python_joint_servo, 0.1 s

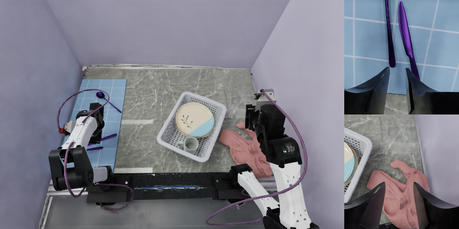R joints 10 40 67 -58 22 -4, 194 -336 317, 85 -23 -47, -13 -96 25, 45. L joints 6 75 47 -60 -34 -90, 195 391 87, -3 56 -83, 99 10 3, 25. Camera -175 24 970, 50 -3 -86, -2 -100 2
right.servo_j([0.169, 0.689, 1.168, -1.010, 0.380, -0.069])
right.gripper.move(0.045)
left.servo_j([0.100, 1.302, 0.815, -1.046, -0.593, -1.563])
left.gripper.move(0.025)

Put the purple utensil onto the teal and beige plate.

right.gripper.move(0.046)
left.servo_j([0.147, 1.351, 0.778, -1.024, -0.652, -1.581])
left.gripper.move(0.026)
